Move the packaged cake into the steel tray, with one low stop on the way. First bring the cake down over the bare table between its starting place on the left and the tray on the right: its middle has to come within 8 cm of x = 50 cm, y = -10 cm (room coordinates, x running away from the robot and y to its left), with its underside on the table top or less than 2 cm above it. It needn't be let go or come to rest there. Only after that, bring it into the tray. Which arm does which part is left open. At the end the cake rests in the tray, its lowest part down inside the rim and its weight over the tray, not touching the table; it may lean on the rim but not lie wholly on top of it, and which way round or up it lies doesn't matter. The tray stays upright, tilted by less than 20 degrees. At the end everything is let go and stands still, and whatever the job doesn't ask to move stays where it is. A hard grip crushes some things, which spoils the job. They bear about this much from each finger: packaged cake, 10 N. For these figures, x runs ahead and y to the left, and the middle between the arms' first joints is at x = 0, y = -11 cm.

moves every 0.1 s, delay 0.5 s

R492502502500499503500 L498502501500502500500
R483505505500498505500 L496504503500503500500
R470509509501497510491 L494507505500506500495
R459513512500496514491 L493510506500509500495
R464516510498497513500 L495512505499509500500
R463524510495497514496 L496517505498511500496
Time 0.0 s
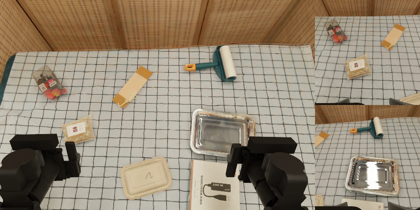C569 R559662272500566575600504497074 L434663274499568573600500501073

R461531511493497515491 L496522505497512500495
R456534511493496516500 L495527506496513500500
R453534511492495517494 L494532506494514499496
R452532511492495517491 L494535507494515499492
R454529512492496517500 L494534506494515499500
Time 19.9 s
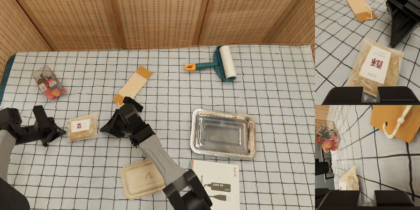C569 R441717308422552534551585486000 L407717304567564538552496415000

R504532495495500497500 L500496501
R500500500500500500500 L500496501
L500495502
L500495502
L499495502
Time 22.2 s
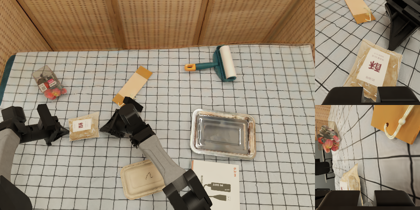C569 R440717308422551535550586487000 L411717305567565537552494415000

L512495515504500501500
L511495515504500501500
L511495514504500501500
L512495512503500501500
L513495512503500500500
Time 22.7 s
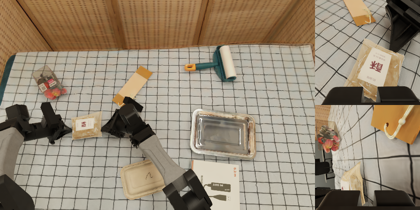C569 R440717308422551535550586487000 L413717306567565536552494415000

L514495511503500500500
L515494511503500500500
L516494510503501500500
L518494511503501499500
L520494511503501499500
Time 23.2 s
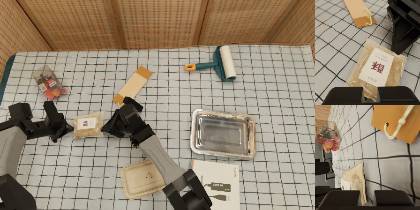C569 R440717308422551535550586487000 L415717308566565537552495415000

L521494511503501498500
L523494510503502498500
L500500500500500500500
L500500500
hold
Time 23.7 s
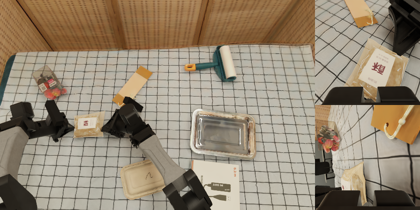C569 R440717308422551535550586487000 L415717308565566538553496416000

L504499501
L504499501
R498493500497500498514 L507499500
R496485501495500496506 L509499500
R495479501495499497508 L508499500
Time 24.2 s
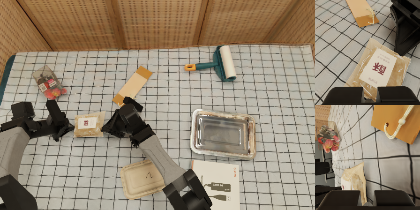C569 R440717308422551535550586487000 L415717309563567538554497416000

R494481500497499499500 L510499501
R496488496498499502516 L510499501
R497490494500499505509 L510499501
R495485495502499510516 L510499501
R492475496505498515509 L510499501
R488459500509498519516 L510499501
R486454500511497521512 L509499501
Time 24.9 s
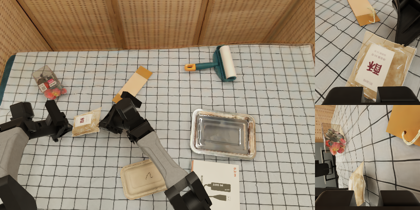C569 R440710310423553535552584485010 L414717309563568539555497416000

R485451500512497521518 L510499501
R485452500512496521512 L510499501
R486453499511496517508 L510499501
R485455498510496515513 L511499501
R485456496509496514513 L511499501
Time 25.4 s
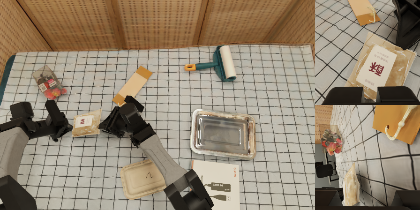C569 R440713309420547537544588484034 L414717309562568539555498416000

R486460494507495512507 L510499501
R486466492505495508509 L510499501
R487470493503495505512 L511499501
R489472495503496504507 L510499501
R492472497503496504500 L510499501
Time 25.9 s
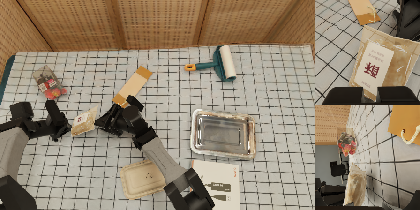C569 R438708311415533541532594490061 L414717309562568539555498416000

R495473499503497504500 L510499501
R496474500503497504500 L509499501
R496474500503497504500 L509499501
R496474500503497504500 L509499501
R496474501503497504500 L509499501
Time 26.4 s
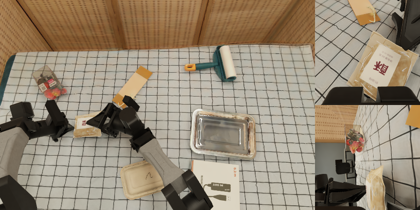C569 R435705309413530540529595492070 L414717309562568539555498416000

R496474500503497504500 L509499501
R497476500502497504500 L507499501
R498480499502498503500 L504499501
R498480499502498503500
R498481499502498503500
R498480499502498503500
R498480499502498503500
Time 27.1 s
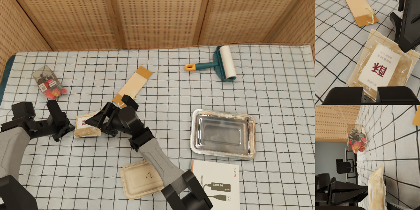C569 R434704310413529540528596493070 L416717309563568538553497416000

R498480499502498503500
R498481499502498503500
R498480499502498503500
R498481499502498503500
R498481500502498503500 L498500501
R498481500502498503500 L498500501
R498481500502498503500 L498500501
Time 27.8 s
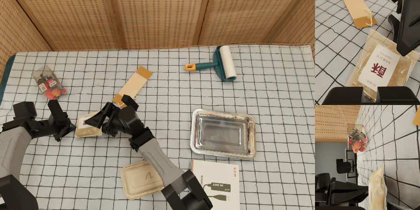C569 R434704309413529540528596493070 L417717309564567537553496416000

R498481500502498503500 L498500501
R498481500502498503500 L498500501
R498482500502499503500 L498500501
R499485500 L498500501
R500488501 L498500501
R500489501 L498500501
R499499501500500498500 L500500501501500501508
R499510502498500494500 L502499500
R499511502499500494500 L502499500
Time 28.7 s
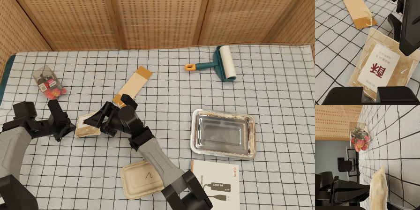C569 R434702309412527538527596494070 L417717309564567538553496416000

R500519501498500491495 L505498500501501500500
R501532499496500488495 L509497500502501499500
R502536498495500487495 L513496500503502499500
R502539498495500488495 L516495500503502499500
R503545497495501489495 L517493501503503499500
